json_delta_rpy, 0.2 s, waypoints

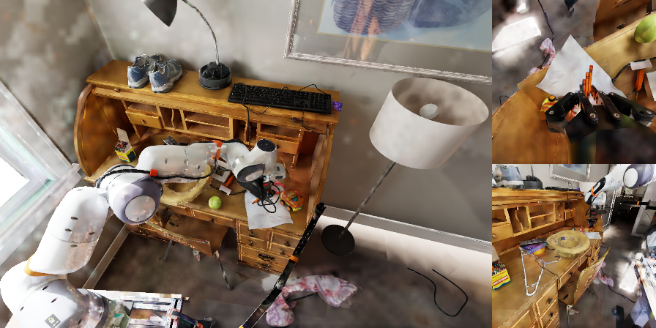R 511 -547 110, 2 -1 -100, 62 78 0, 19. Camera -104 -503 1028, 66 3 -75, 5 -100 0

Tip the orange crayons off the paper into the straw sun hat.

{"arm": {"position": {"x": -0.1, "y": 56.8, "z": 41.8}, "rotation": {"roll": 0.5, "pitch": 0.5, "yaw": -5.4}, "grip": 0.00}}
